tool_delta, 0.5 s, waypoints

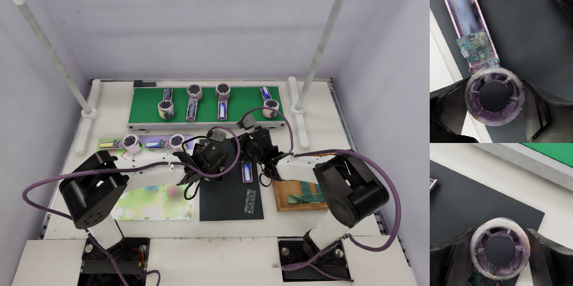R 122 812 480, -33 56 76, 90 -7 44, 59. L -1 812 386, 25 77 59, 94 -5 -34, 59. Camera 851, 1 86 52, 100 -2 0

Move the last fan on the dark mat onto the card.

R518480482500500500489 L511478422501502498460
